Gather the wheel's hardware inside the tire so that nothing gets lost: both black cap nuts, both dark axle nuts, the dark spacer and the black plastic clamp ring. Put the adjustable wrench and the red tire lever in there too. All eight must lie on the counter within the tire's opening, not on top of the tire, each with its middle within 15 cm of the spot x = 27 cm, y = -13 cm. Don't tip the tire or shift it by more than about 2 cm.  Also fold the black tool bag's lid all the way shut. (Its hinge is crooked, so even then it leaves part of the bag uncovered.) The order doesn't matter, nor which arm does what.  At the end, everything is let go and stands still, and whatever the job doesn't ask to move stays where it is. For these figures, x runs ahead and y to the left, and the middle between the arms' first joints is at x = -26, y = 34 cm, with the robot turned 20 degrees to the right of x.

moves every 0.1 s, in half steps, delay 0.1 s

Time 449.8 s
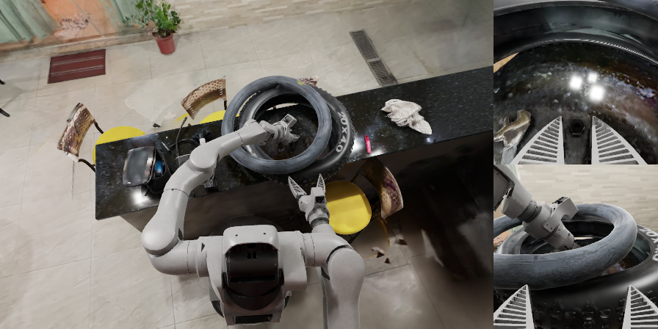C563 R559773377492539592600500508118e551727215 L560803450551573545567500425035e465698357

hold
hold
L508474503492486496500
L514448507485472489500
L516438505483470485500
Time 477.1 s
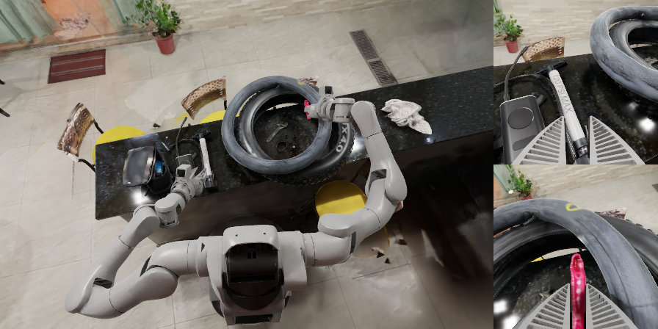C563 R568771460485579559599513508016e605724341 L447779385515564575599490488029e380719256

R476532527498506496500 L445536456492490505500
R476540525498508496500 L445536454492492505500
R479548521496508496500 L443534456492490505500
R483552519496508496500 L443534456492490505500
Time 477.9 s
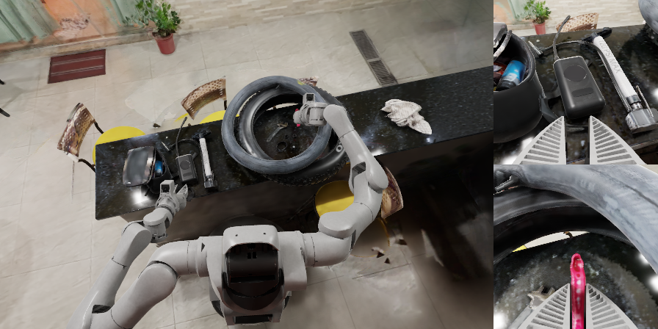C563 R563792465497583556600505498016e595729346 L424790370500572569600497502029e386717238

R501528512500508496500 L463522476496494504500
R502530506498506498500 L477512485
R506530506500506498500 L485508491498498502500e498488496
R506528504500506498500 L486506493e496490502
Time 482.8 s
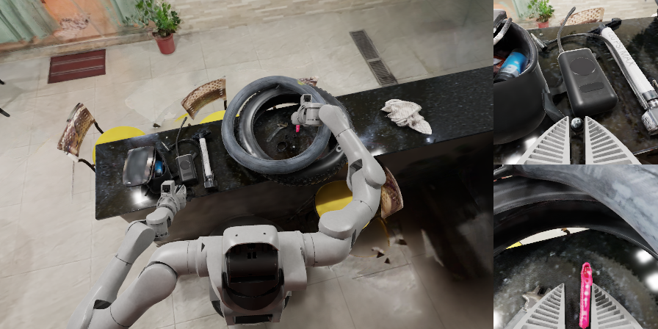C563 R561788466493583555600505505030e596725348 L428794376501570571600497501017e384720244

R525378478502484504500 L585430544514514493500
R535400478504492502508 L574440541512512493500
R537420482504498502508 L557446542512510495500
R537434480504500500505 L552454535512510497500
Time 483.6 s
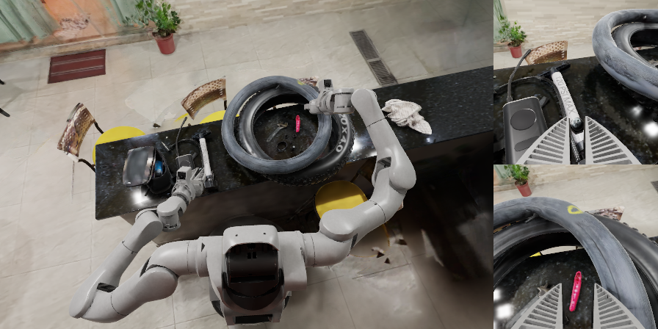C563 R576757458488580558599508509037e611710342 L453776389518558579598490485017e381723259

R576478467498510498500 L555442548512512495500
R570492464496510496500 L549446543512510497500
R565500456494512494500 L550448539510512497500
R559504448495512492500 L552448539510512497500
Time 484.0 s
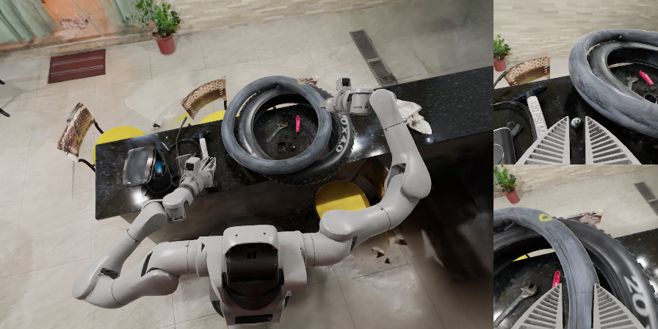C563 R590753451495582558600506501037e618706334 L464766397526552581596488477017e379724270

R557506448496514494500e535478448 L552448539510512497500
R547506451496512494500e531480450 L554448537510512497500
R541494460498512494500 L554448537508512497500
R530494464498512494500 L556448536508514495500
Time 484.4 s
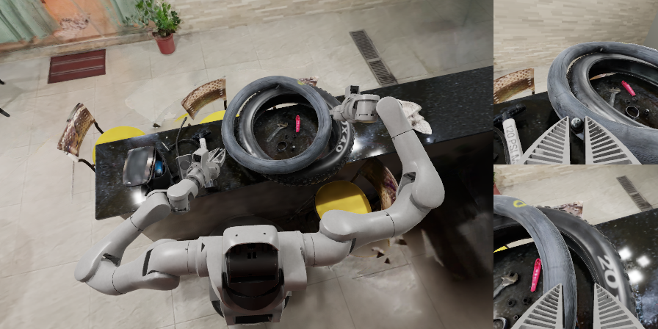C563 R599754442504583556600501492037e623703327 L475759403535548580594486468017e378724282

R517502477498506496500 L556452540508514497500
R507506490 L562466536504514498500
R500506496 L562464538504514498500
R500506496 L561474542502514500500
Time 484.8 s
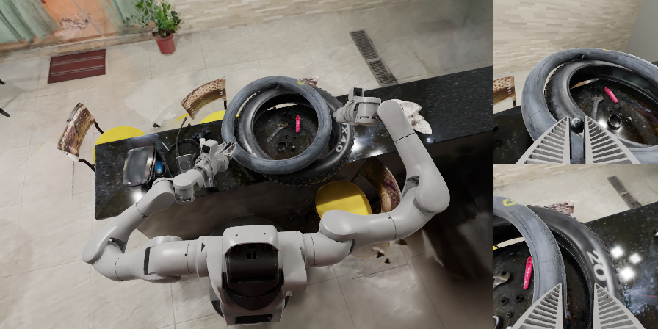C563 R601753440507583556599500489037e624702324 L487754409543546578590485459017e381725296

R498506496 L566490540500514502500
R498506498 L565494542500514502500
L564500540500514502500
L564508536498514504500
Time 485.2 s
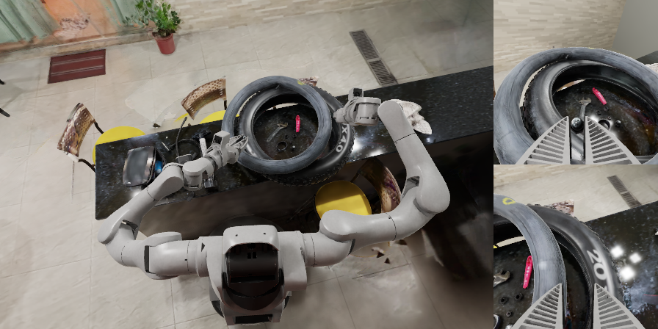C563 R601754439506583555599499489037e625702324 L498756415549548573586485452017e386729310

L566514532498512506500
L566514532498512506500
L566518530498512506500
Re504492494 L564520528497510508500
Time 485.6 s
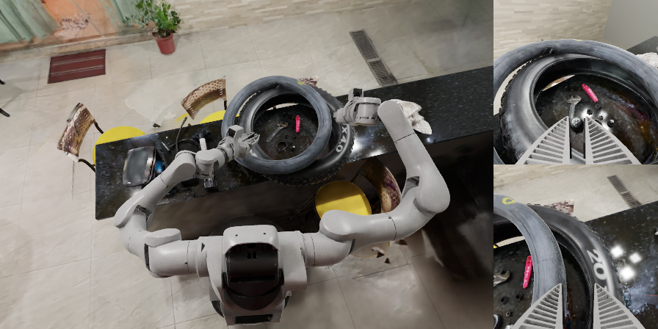C563 R601754439507583555599499489037e625702324 L512762422553553566582487444017e396731324

Re504492494 L566522526496510508500
R501478508 L566522530496510508500
R500492504 L564522530498510506500
R500506498 L564526526498510506500
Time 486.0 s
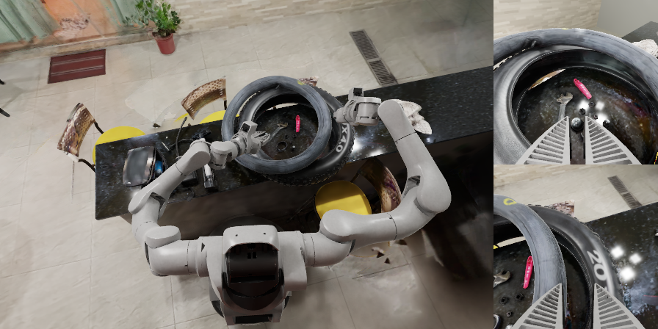C563 R601753439506583555599499490037e625701323 L522768426554558561580490440017e406731334

R500504498 L565530524496508508500
L565530524496508508500
L565528522497508508500
L565532520496508508500
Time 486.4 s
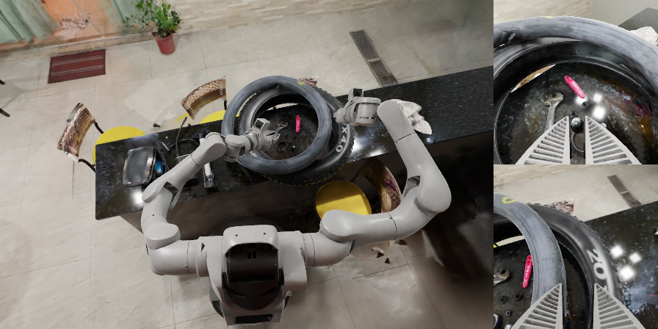C563 R601754439507583555599499489037e625701323 L534775432553563557577492437017e417729343

L565534520496508506500
L563534520498510506500
L563534518497508508500
L563534518497508508500
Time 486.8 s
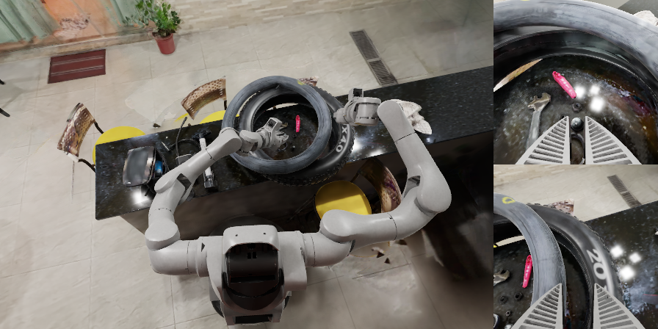C563 R601754439507583555599499489037e625701323 L546786436552568552574495433017e430724351

L565536516500508506500
L559538516500508506500
L553534511500508504500
L540520509500506502500
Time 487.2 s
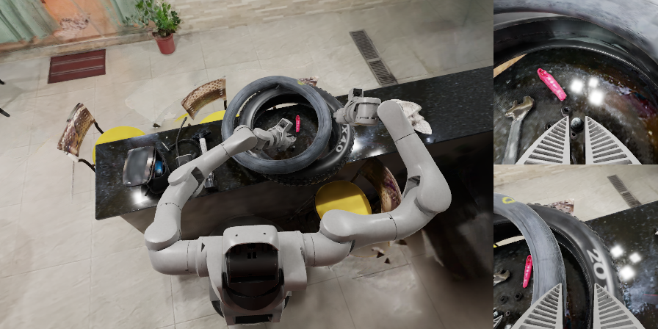C563 R601754439507583555599499489037e625701323 L557795439551571548570498429017e442720354

L532518504500504502500
L528520504500504504500
L526518502
L522512501500504502500
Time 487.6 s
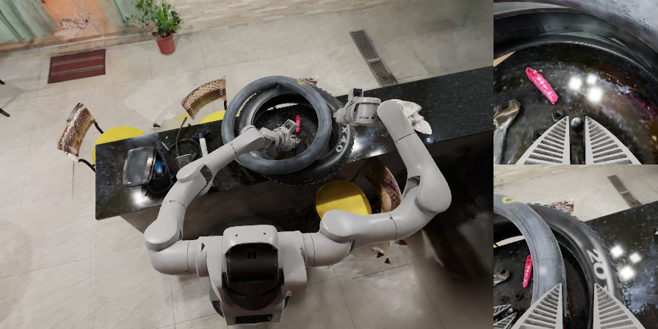C563 R601754439507583555599499489037e625701323 L561799440550573547569499427017e449717355

L520510499
Re504492494 L516506501
Re504492494 L514506499502504500500
R503482508 L512506499
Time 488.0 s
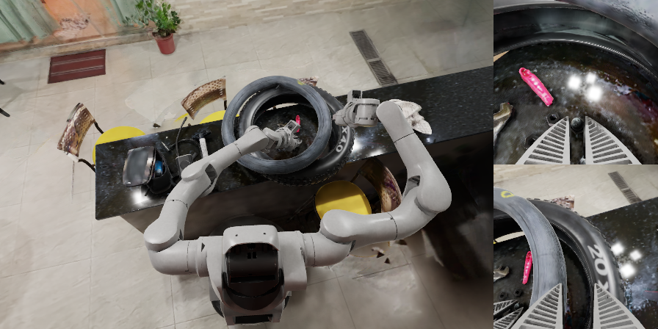C563 R601754439506583555599500489037e625701323 L563802440551573546567500426017e453716356

L512506501
R502510496 L514506501500502502500
R500508496 L510502499
L510496497500502500516
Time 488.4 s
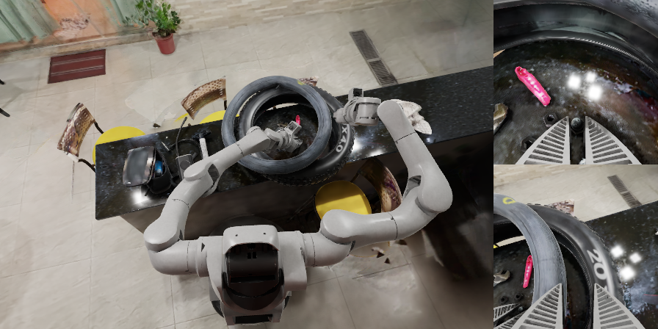C563 R601754439506583555599499489037e625700323 L564803441550573546567501426017e455715356

L506500496500502500516
L504500498500502500510
L504498498
L504498498
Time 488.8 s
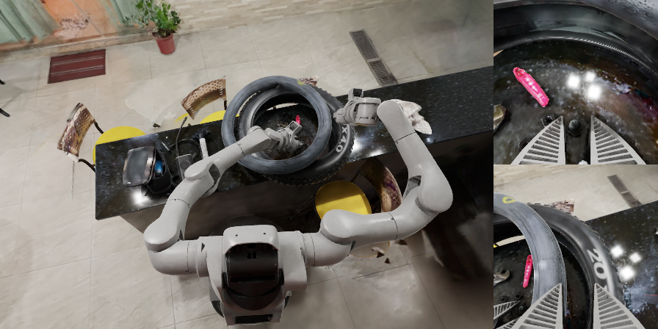C563 R601754439506583555599499489037e625700323 L565803441550573545567500425032e456715356

L504498498
L504498498
L504498498
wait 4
L489468491
L477434481500502498500
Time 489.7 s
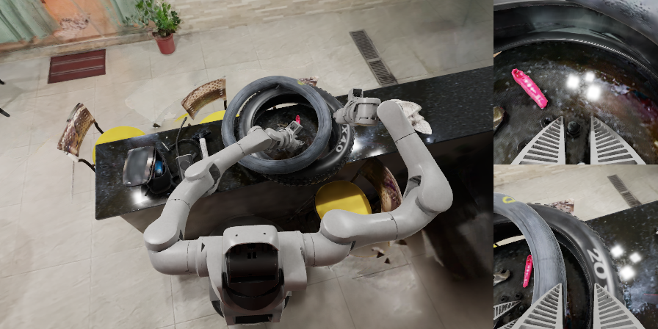C563 R601754439506583555599499489037e625700323 L565802440551573545566501425032e455715356

L456414469500508500500
L438412460498512502500
L430406460498512502508
L430404460498508504508
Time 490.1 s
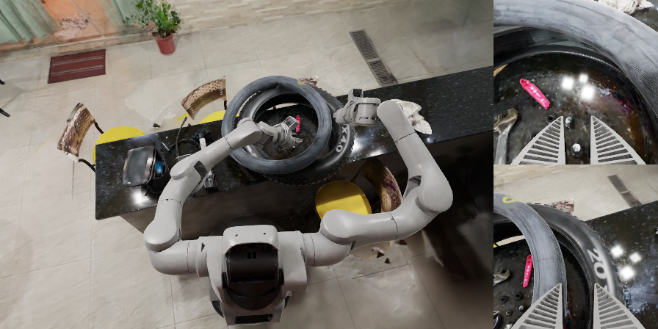C563 R601754439506583555599499489037e625700323 L557782432555573540560499420035e441714357

L438402460500500504505
L446398461502494502500
L468428466502490500500e480500497
L488456475502486500500e490492501
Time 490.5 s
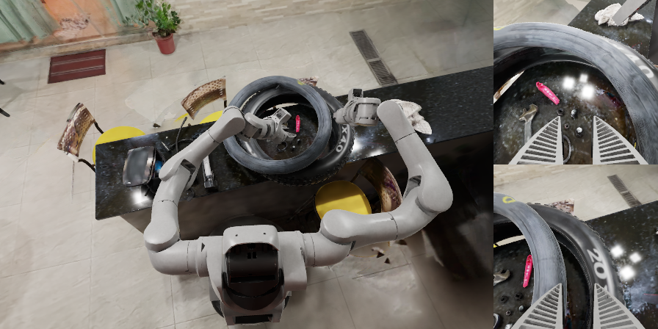C563 R601754439506583555599499489037e625700323 L548765425553574542562499422039e432713356

L490472499504488500500
L496486504
hold
hold
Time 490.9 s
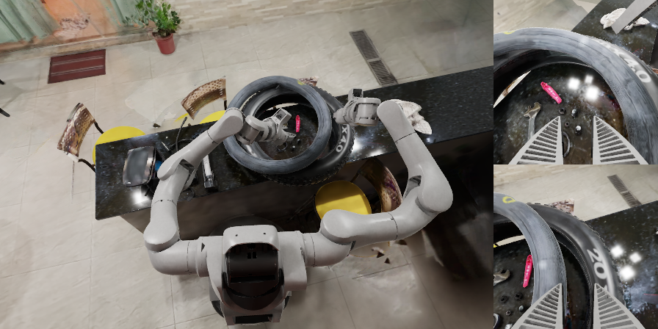C563 R601754439506583555599499489037e625700323 L546760424550573546567501425039e431712356

hold
hold
hold
hold
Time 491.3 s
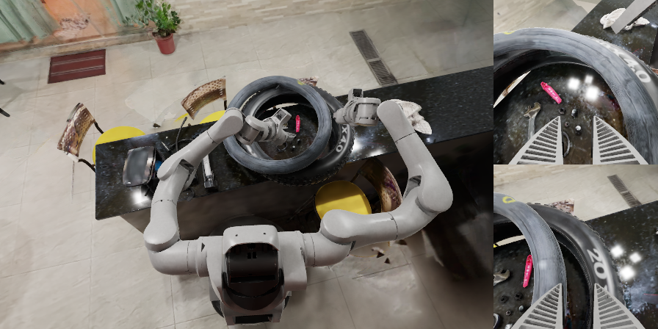C563 R601754439506583555599499489037e625700323 L546760423551573546567501425039e431712356

hold
hold
hold
hold
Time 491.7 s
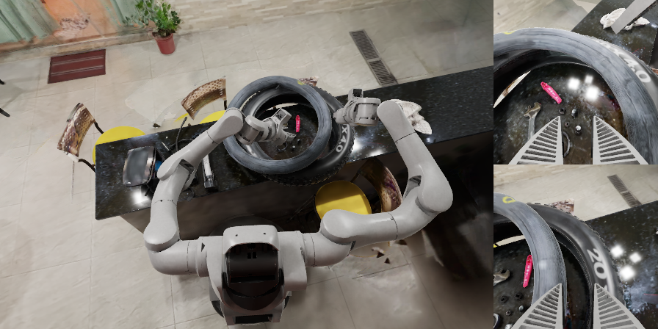C563 R601754439506583555599499489037e625700323 L546760423551573546567501425039e431712356

hold
hold
hold
hold
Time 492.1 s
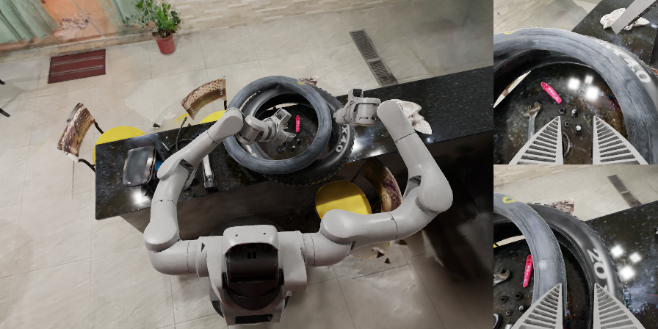C563 R601754439506583555599499489037e625700323 L546760423551573546567501425039e431712356

done
